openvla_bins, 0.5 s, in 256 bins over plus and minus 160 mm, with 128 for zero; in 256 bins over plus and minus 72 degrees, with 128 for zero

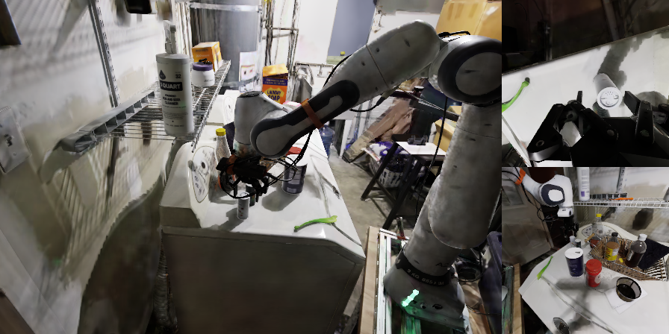R -15 100 855, -4 86 51, -95 -20 26, 70. Camera 621, 6 -85 -53

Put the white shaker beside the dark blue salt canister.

128 130 129 128 128 128 199
